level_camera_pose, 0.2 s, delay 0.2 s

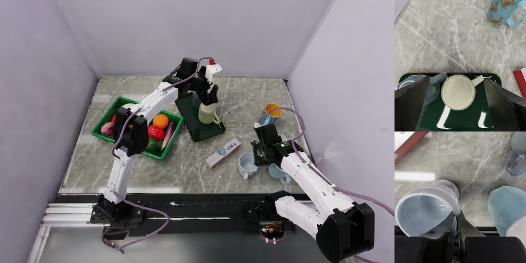R 272 770 320, 2 91 40, 100 -5 7, 6. L 85 678 615, 82 47 32, 38 -2 -93, 88. Camera 863, 2 86 51, 100 -2 0
R568693330502591540600495507006 L521670404582547532538498407088

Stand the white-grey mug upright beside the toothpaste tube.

R567696327500593537600500501000 L519677403578555530536499407088
